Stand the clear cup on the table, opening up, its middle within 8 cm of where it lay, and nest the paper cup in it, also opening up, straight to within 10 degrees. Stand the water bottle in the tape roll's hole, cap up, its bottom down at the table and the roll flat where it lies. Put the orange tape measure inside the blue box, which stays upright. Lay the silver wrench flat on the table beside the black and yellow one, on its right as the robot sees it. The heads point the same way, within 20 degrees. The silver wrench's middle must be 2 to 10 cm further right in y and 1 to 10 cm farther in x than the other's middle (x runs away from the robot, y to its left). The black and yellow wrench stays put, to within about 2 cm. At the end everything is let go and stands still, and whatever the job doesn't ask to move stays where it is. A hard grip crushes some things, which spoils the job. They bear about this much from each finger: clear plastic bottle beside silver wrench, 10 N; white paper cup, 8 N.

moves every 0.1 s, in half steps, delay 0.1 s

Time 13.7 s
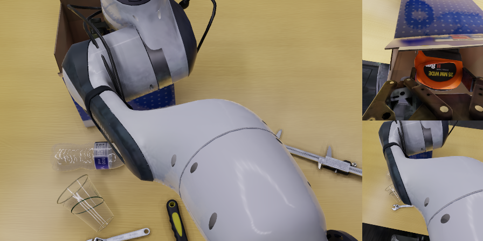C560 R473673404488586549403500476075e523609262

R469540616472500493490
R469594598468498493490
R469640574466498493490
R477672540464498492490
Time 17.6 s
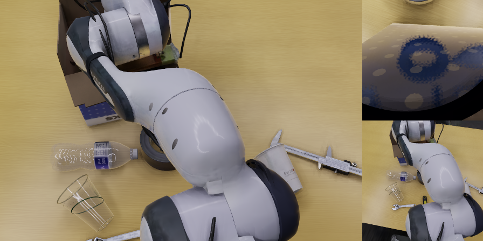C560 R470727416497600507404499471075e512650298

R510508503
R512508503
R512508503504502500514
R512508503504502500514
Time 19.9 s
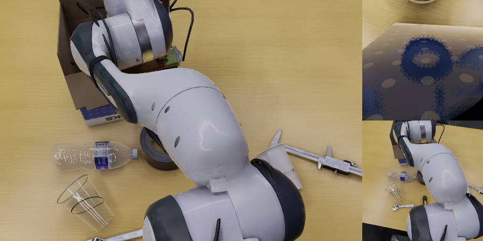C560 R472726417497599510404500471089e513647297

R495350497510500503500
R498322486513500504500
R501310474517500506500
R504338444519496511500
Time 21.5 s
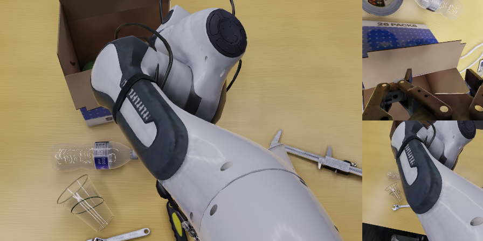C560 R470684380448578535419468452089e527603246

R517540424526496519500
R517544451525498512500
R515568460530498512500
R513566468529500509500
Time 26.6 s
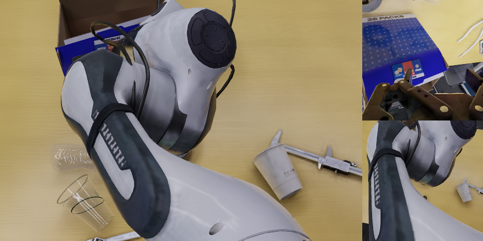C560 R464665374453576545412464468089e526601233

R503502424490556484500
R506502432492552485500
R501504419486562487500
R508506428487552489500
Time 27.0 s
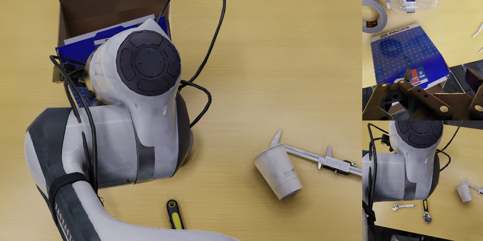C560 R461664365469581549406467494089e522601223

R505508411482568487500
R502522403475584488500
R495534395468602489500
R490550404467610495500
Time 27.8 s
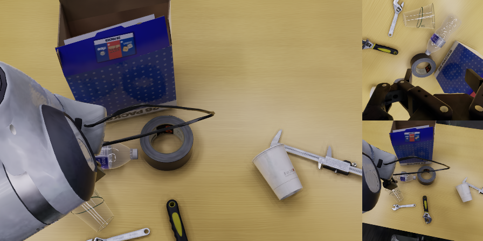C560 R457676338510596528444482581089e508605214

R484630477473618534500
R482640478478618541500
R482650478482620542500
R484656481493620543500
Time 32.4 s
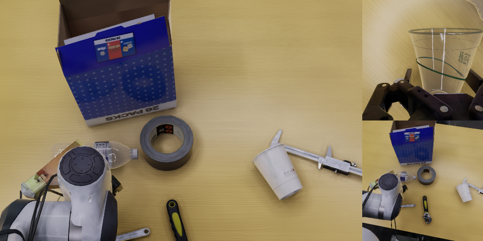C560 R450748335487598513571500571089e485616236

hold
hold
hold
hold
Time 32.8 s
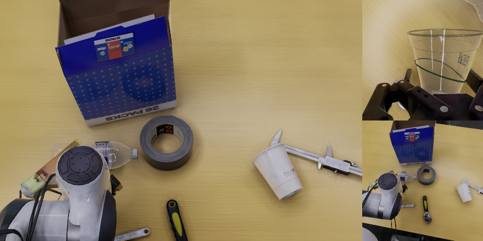C560 R450748336488598513571500571089e484617236

hold
R499498497
R497498496
R497498496
R497498496
hold
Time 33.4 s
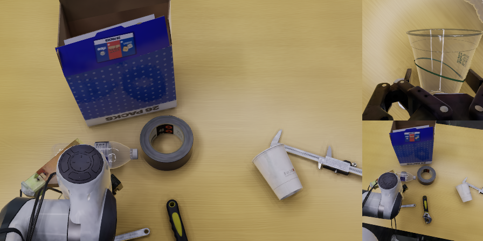C560 R450748336488598512571500571089e484617236

hold
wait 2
R501500498500500500492
R501500498500500500492
R501500498500500500494
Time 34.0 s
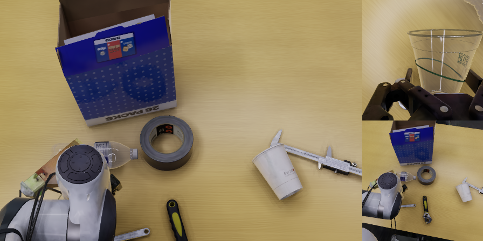C560 R450748336488598512570500571084e484617236

hold
R491500509501500503500
R481500517504500506500
R472498526505500507500
R468500535507498508500
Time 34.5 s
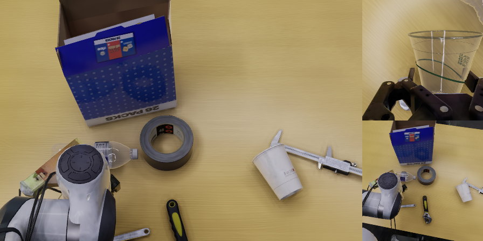C560 R449747336486598512571501571081e484617236

R465502541510498507500
R467504546513500506500
R468506549514500507500
R467506551516500508500
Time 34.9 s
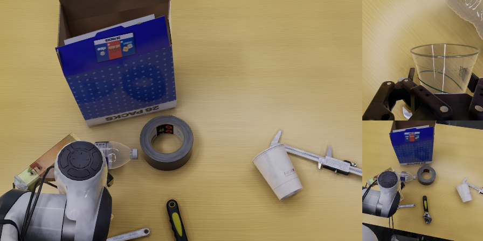C560 R444746339481597515571503571081e483617238

R470498548522500515500
R474488545530500521500
R479480539534500527500
R482470529535500530500
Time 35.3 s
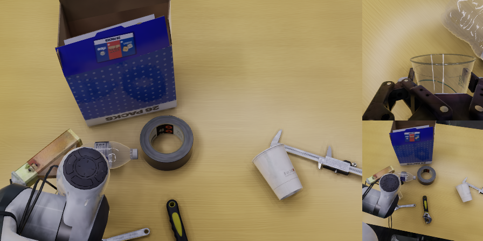C560 R439745345473593525571502571081e483618240

R485448522534498532500e547472522
R488426521534498532500
R483404516535492534500
R482394509536486535500
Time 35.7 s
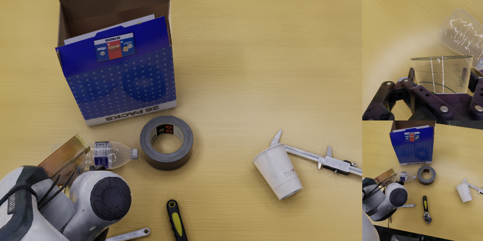C560 R436740348458581540570501571081e487616242

R482402500540476541500
R478416490541468548500
R482440478539464552500
R486458469539462554500
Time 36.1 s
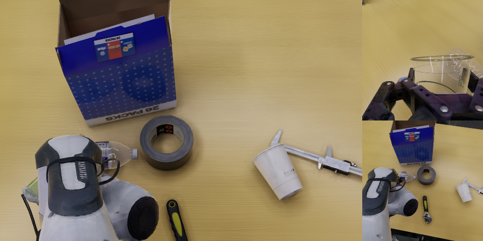C560 R431726349435559548560501580081e496611242

R489478464530466548500
R489494464525470541500e475516515
R490506471518478531500e457524515
R489518477513482524500
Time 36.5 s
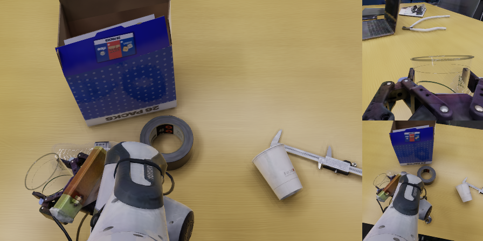C560 R427719345415530543545501589081e499609244

R490528484507488514500
R494534488503492508500
R497534492
R500532491
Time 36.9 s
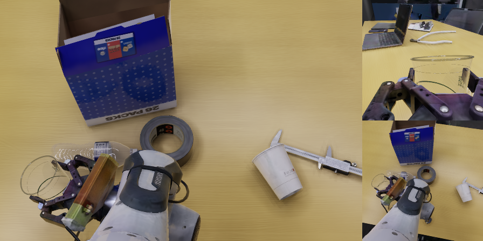C560 R426719344410518539539499592081e495612245

R502528492
R503526495
R503524495
R503522495
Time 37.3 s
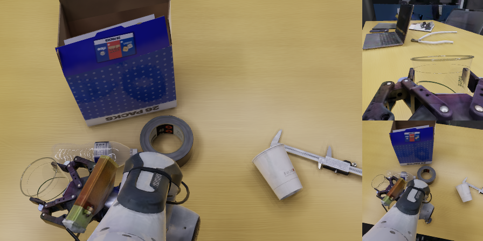C560 R425720343409518538539499592081e493613246

R502516496
R501510498
hold
hold
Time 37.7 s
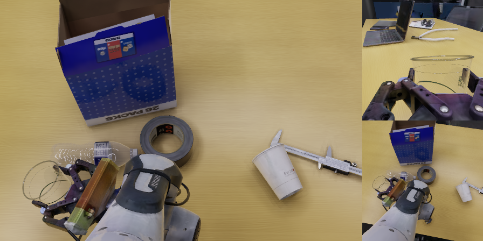C560 R426723343409519538538499592081e492614247

hold
hold
hold
hold
hold
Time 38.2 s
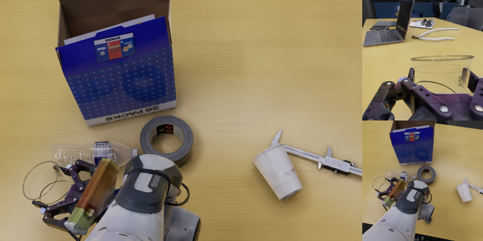C560 R426723343409519538538500592081e492614247

hold
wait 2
R491510500504500511500
R482526500509502522500
R493542497508502520500
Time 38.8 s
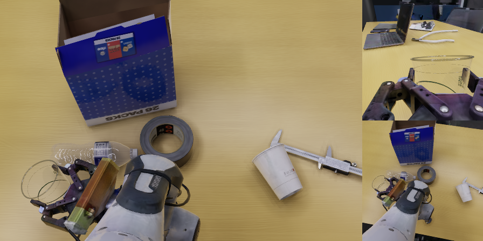C560 R425721343409515538539501592081e491615247

R508558493508502511500
R522554491506500501500
R528536491505500498500
R533524491503500493500
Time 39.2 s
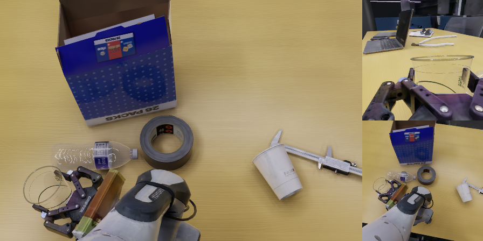C560 R425728342408508539539503592081e484621251

R536520490501500489500e521488508
R529516490502500487500e524482505
R526514488500498487500
R516506485501496489500
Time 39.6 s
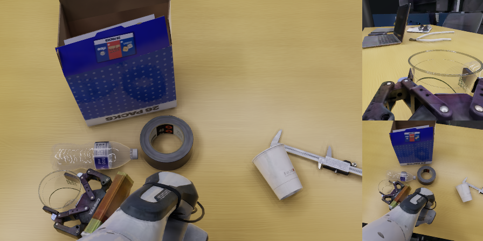C560 R430731343409511540541502591081e483622252

R510500485502496492500
R507498486501496494500
R506498487501498494500
R506498487501498494508
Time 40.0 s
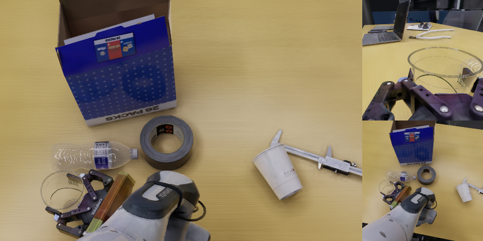C560 R430732343409512540541502591081e484621252

R506498487503498495508
R506496487503498495506
R504496491
R504496495
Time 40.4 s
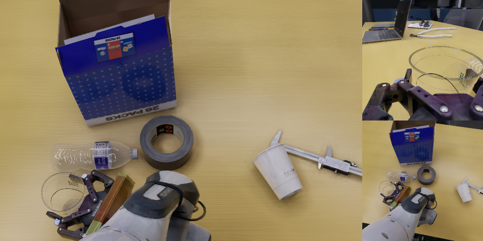C560 R431732341409514539540501592089e485620252

hold
hold
hold
R499504502
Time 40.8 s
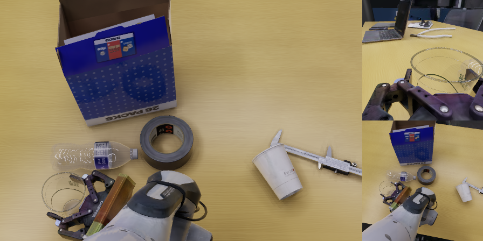C560 R431731341409514540540500592089e487619252

R499504502
R499504502
R499504502
R497504501
R497504501
R497504501
R519500493
R540498486
R577484468498500495500
R607466453495500491500
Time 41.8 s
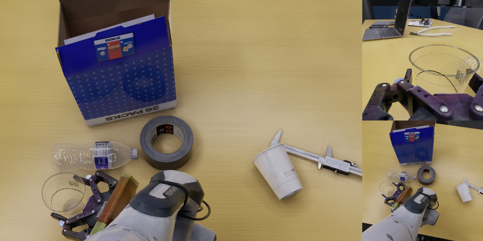C560 R435732340409517539540500592089e489618251

R613434445494500490500
R606410440493502492500e771390457
R567390448496504500500e825410465
R531380455497504510500
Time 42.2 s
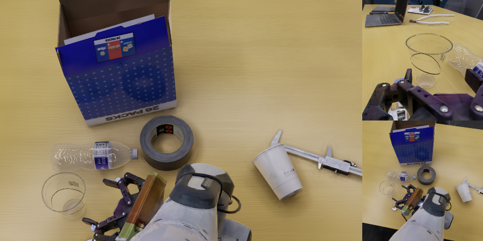C560 R452728337412529538539497592089e506609248

R502390459497502516500
R490406464497500516500e734508483
R490430471498498513500e662516486
R492452476500498509500
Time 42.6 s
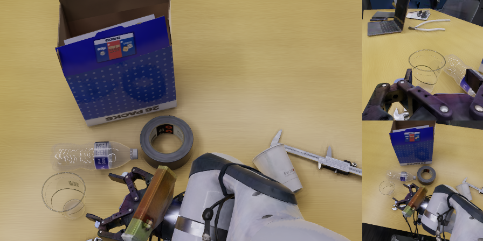C560 R455715334412527539541499591089e541603245

R492472480
R493486483
R494496484
R493500486
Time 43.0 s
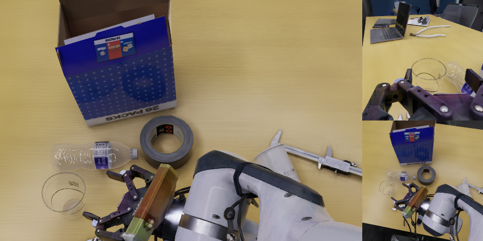C560 R455710333411524539541500591089e552605244

R495500487
R496500489
R497500492
R500498496
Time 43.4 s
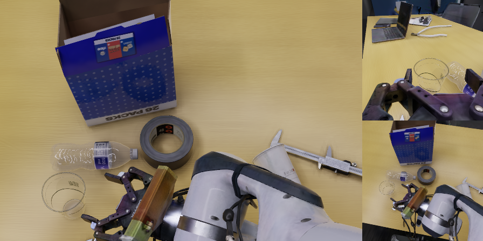C560 R454710332411524539540500592089e552605244

hold
hold
R499498502e502500501
R497494507500496500500e501502507
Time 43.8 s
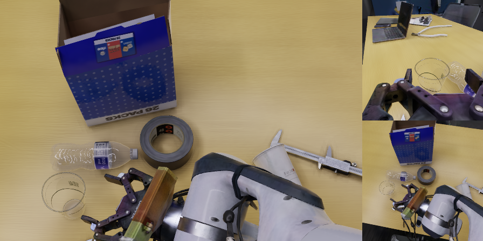C560 R454710331411524539540500592089e552605244

R492492516499492502500e502504514
R491486529499490502500e501506525
R486482542498486504500e498510537
R483480554496484503500e494512546
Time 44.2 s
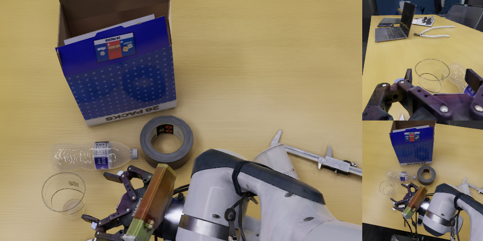C560 R454709332410524535536499593089e553606245

R482484560496480500500e488512552
R486490566495478497500e481514558
R490498568494476495500e474514559
R497508572494474490500e469514560
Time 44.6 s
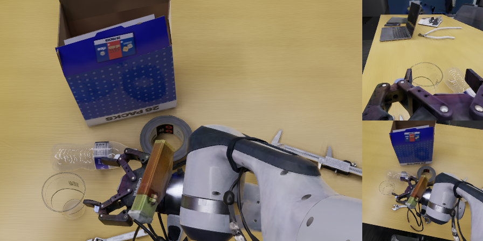C560 R453708340407526525526499597089e554608252

R506518571493474483500e463514560
R512524572493476477500e458514555
R521530572493476472500e453514551
R529532569493478468500e451512547
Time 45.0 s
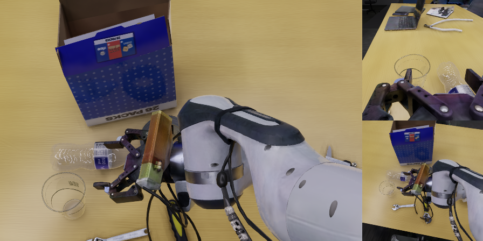C560 R456712349407535512513499599089e551611260

R536534568495480464500e449512542
R542532565494482462500e448510535
R544528561496484463500e448508530
R547522556496488463500e450508525
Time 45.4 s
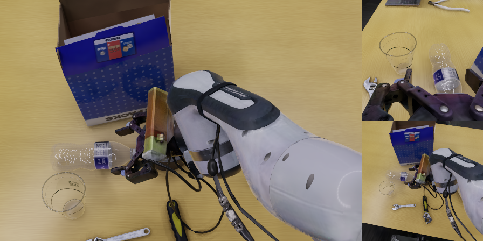C560 R463719359415552503502499600089e545613267

R545516550497490465500e456506519
R540510541497492470500e461504512
R532504531496494476500e467502509
R520500518497496483500e476500504
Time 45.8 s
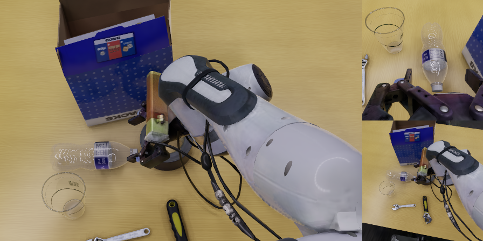C560 R470723368425567499497498600089e540614270

R510496507495498491500e482498500
R504496500495498496500
R503496495495500497500
R501496494495500497500
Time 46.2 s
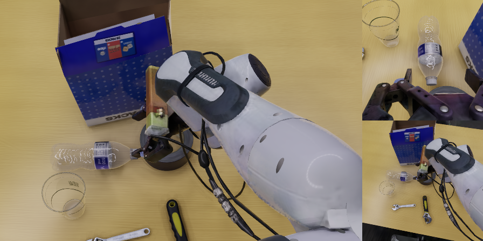C560 R472723370429570499496498600089e538614271

R501494494495500497500
R499494493
R501494494
R500494496
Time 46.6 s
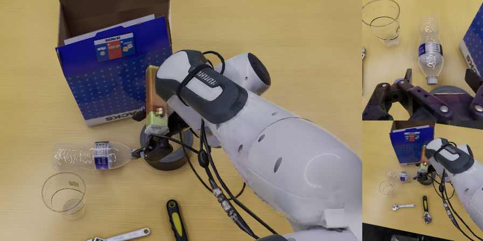C560 R471723370429570498496499600089e538614271

R502494496
R502496496
hold
hold
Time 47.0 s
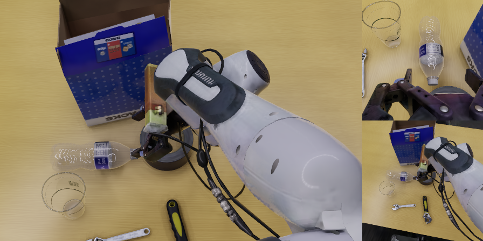C560 R471722369429571497496500600089e537614271

R501504498
R501504498
R501504498
R501504498
R501504498
R501504498
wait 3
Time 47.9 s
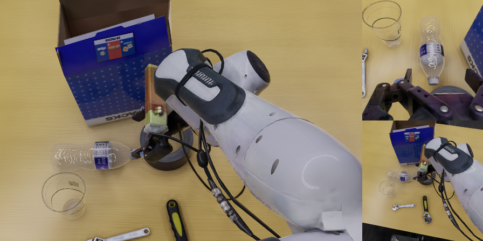C560 R472723369429571497496500600089e537614271

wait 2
R487522500
R472544502
R447576504
R424598506
R417598507
R417588507
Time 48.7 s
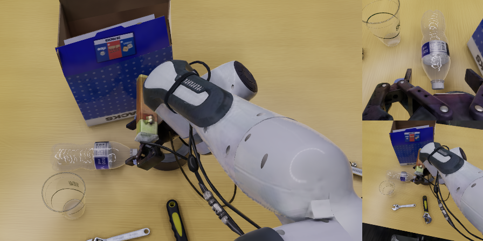C560 R466732367431572496496502600089e536617275

R431562514505498504500
R444542520504500506500
R459522525504500506500
R468514525504502506500
